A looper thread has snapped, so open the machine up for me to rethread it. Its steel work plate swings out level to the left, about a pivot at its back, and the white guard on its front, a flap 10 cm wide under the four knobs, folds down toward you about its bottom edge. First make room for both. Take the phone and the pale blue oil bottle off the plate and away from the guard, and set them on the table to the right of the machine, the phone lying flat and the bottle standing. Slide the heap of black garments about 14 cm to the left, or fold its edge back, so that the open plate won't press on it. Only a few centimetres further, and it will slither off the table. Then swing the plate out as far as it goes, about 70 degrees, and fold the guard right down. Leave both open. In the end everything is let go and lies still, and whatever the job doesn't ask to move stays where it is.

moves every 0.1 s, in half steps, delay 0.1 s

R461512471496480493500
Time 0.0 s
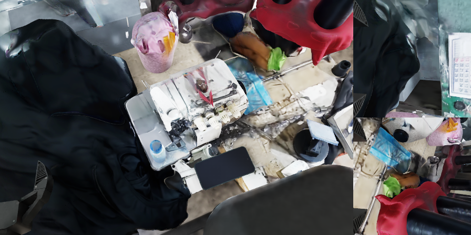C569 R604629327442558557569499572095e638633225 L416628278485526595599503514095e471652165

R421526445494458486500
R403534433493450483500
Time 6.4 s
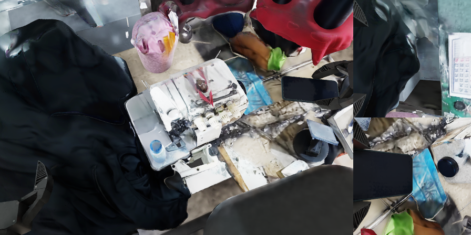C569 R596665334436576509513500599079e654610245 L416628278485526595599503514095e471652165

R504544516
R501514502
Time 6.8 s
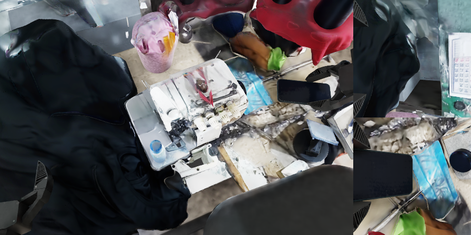C569 R597671336436577508513500599079e654610247 L416628278485526595599503514095e471652165

R499496502
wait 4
R503514505
R508528509
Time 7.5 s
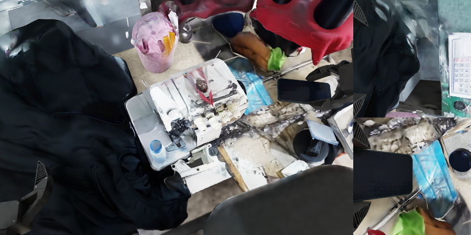C569 R597671336436576509513500599079e654610248 L416628278485526595599503514095e471652165

R509528505
R504516501
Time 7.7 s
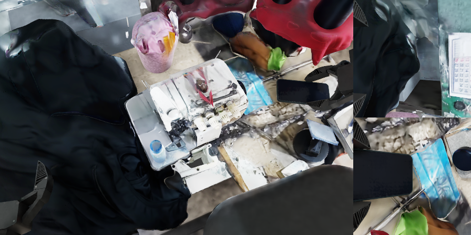C569 R598674337436576508513500599079e654611248 L416628278485526595599503514095e471652165

R500508500500500500514
R501504502500500500514
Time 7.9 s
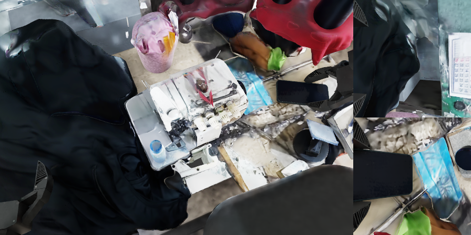C569 R598675337436576508513500599079e654611248 L416628278485526595599503514095e471652165

R501502502500500500512
R502504501500500500507
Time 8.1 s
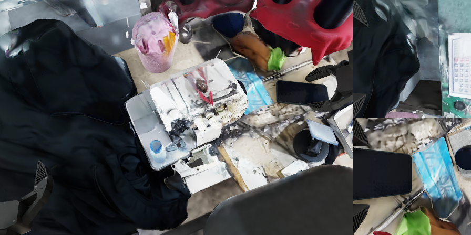C569 R598675337436576509513499599088e654611249 L416628278485526595599503514095e471652165

R501504498
R501504498
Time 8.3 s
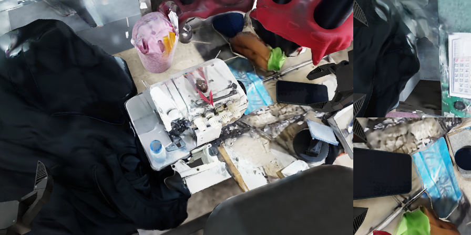C569 R598675337436576509512499599092e654611249 L416628278485526595599503514095e471652165

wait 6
R500466492
R501434484
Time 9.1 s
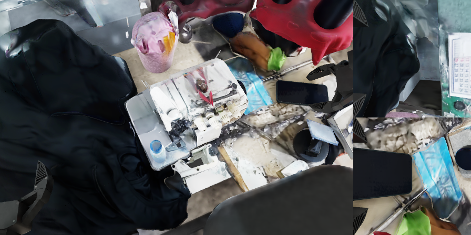C569 R598674336436576508513501599092e654611247 L416628278485526595599503514095e471652165

R495402475502496501500
R491394466502492501500
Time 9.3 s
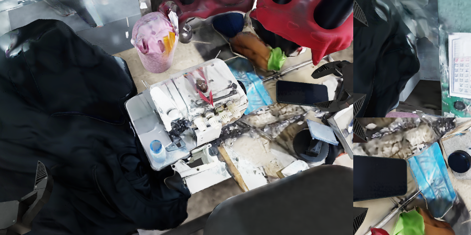C569 R598667334436576508513501599092e654610245 L416628278485526595599503514095e471652165

R469396457504486501500
R450404451502484501500
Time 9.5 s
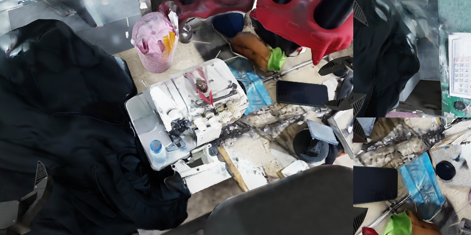C569 R595654329435576505508500600092e655608242 L416628278485526595599503514095e471652165

R426414442501478502493
R412420440503472505493
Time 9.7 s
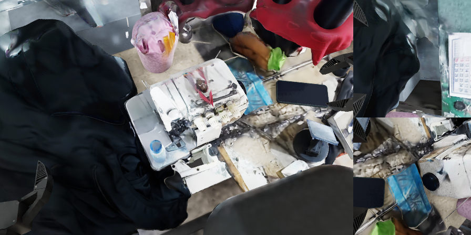C569 R588645323434575500501501600092e655607242 L416628278485526595599503514095e471652165

R406424438502472507491
R405424440502474507494
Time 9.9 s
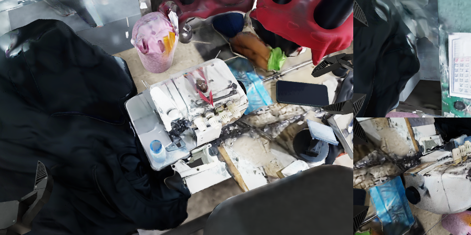C569 R578637317432573494492501600086e655607245 L416628278485526595599503514095e471652165

R400434438503476505494
R395442441503480505500
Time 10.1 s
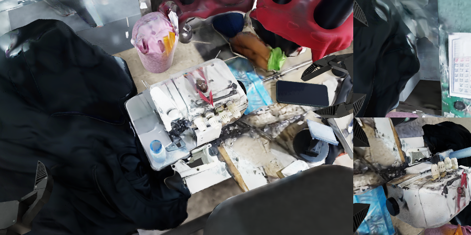C569 R571632312431572489485501599083e656606248 L416628278485526595599503514095e471652165

R387454438502484507495
R384462442502488507500
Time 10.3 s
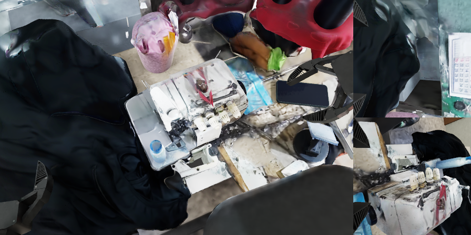C569 R556625304430569485479500598080e655604257 L416628278485526595599503514095e471652165

R381470439500490506500
R380472441500490506500
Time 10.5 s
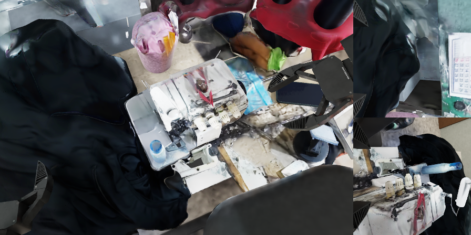C569 R543622298428567482476500597078e654598267 L416628278485526595599503514095e471652165

R383480446500494506500
R387484451500500506500
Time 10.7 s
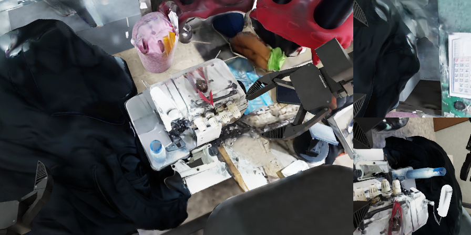C569 R534620294427565481475500597078e652591274 L416628278485526595599503514095e471652165

R391494459499506504495
R393504466499512504495
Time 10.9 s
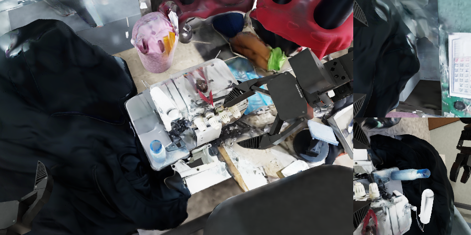C569 R518618288424563483477498597077e646575286 L416628278485526595599503514095e471652165

R397514469496516505495
R399518467496518505500
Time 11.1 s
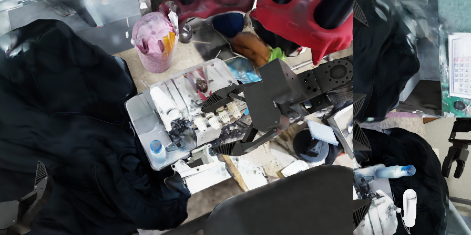C569 R510618287422561487483498598074e639567292 L416628278485526595599503514095e471652165

R444514477498510501500
R488508484
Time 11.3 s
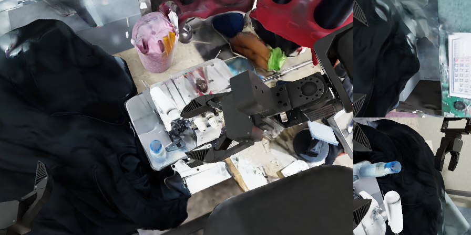C569 R500620284420560492489499599073e630559299 L416628278485526595599503514095e471652165

hold
R499498498
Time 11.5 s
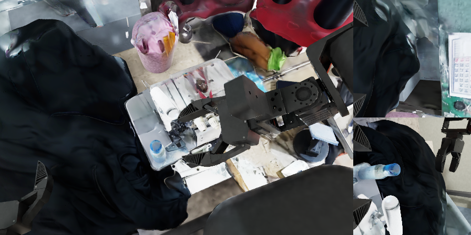C569 R500620284420560492489499599073e629558300 L416628278485526595599503514095e471652165

R499498498
R499498498
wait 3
R477522493500510500493
R453544488502520501493
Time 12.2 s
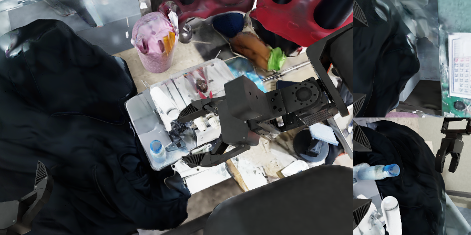C569 R499620284420559494491499600072e627558301 L416628278485526595599503514095e471652165

R452558479501516498487
R455556482499512498491
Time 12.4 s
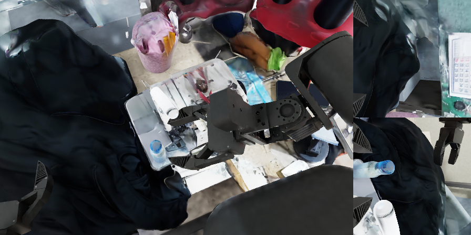C569 R492626282419559501500497600065e616556307 L416628278485526595599503514095e471652165

R454548492499506498487
R454540499499502498491
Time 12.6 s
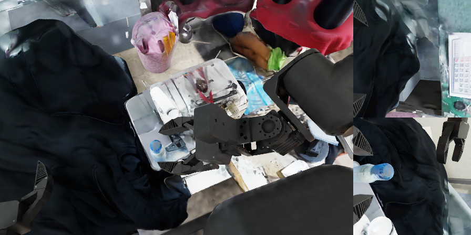C569 R489630281420559503502498600060e608557311 L416628278485526595599503514095e471652165

R472522504500502500481
R491508503500500500481
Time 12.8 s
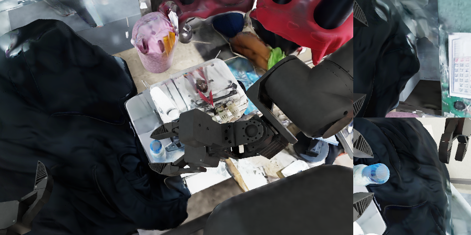C569 R485633281420560503503498600053e602558313 L416628278485526595599503514095e471652165

R499500504500500500481
R499500504500500500481
